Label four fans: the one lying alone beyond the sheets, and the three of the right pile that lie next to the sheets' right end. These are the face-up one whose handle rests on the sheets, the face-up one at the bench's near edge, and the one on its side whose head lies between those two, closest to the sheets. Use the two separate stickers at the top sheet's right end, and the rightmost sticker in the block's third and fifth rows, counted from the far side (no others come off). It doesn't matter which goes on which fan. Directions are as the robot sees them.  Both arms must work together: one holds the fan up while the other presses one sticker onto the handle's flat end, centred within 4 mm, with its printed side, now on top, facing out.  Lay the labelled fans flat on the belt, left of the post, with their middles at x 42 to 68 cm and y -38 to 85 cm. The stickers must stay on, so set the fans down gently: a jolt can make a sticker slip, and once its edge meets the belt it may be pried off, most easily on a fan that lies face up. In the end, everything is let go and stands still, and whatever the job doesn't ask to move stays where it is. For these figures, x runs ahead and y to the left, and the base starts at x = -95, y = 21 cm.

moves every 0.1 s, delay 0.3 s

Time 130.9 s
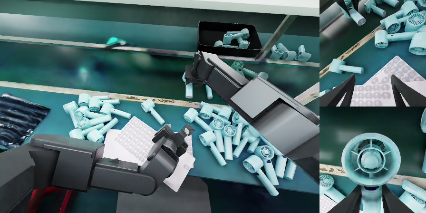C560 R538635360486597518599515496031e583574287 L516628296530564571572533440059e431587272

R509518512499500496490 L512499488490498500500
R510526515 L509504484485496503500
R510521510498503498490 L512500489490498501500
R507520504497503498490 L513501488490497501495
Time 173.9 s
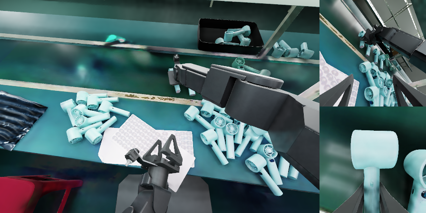C560 R523653376492590544599500516022e558566301 L506612285524519595562421500065e432602195

R502506501
R497506500
R496505499
R497503499
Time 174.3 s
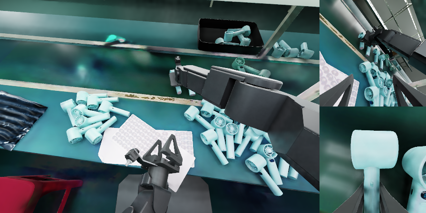C560 R525655376493590544599500516022e558566301 L506612285524519595562421500065e432602195

R497503499
R497503499
R497503499500500499525
R497503499500500499525
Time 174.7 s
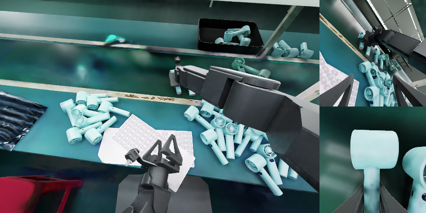C560 R524655376493589544599500516022e557566301 L506612285524519595562421500065e432602195

R497503499500500500522
R499502499500500500504
R503502499
R502502499
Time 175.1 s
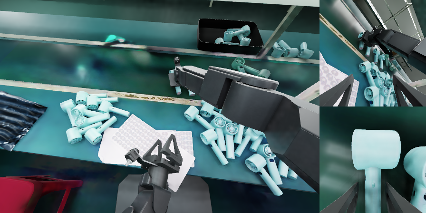C560 R523655376493589544599500516044e556566301 L506612285524519595562421500065e432602195

R502502500
R502502500
R502501500
R502495497
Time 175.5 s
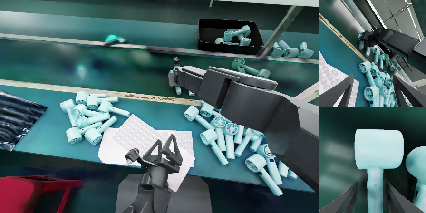C560 R523656376493590544599500516045e556567301 L506612285524519595562421500065e432602195

R501489494
R501477492
R502468491
R498461487502497502500
R495456483502496502500
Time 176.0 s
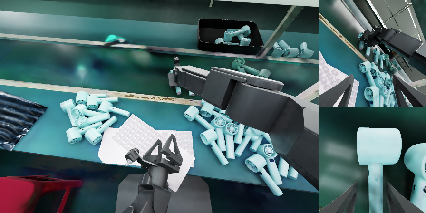C560 R524653374495590543599499514045e561567301 L506612285524519595562421500065e432602195

R495457475502496502500
R498459471503496501500
R497474480502496501500e524501492
R495487493502496502500e510503495
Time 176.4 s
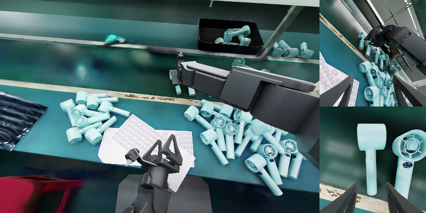C560 R526641367495591542599499512045e576566299 L506612285524519595562421500065e432602195

R496498499
R499501498
hold
hold
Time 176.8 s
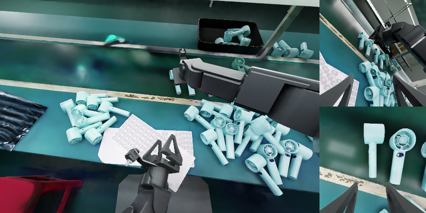C560 R526632361494590544599499515045e584564297 L506612285524519595562421500065e432602195

hold
R502500501
R502501501
hold
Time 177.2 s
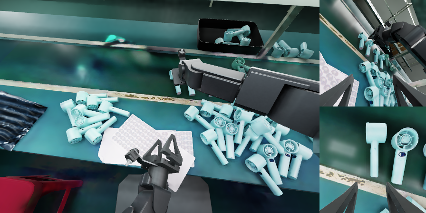C560 R525632360493590544599500516045e584565297 L506612285524519595562421500065e432602195

hold
hold
hold
hold
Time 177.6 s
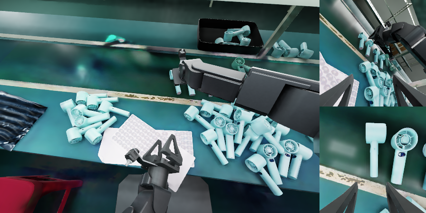C560 R526632360493590544599500516045e584565297 L506612285524519595562421500065e432602195

hold
hold
hold
hold
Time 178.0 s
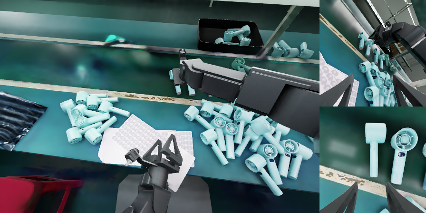C560 R526632360493590544599500516045e584565297 L506612285524519595562421500065e432602195

hold
hold
hold
hold
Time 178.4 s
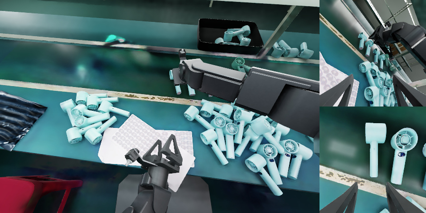C560 R526632360493590544599500516045e584565297 L506612285524519595562421500065e432602195

done
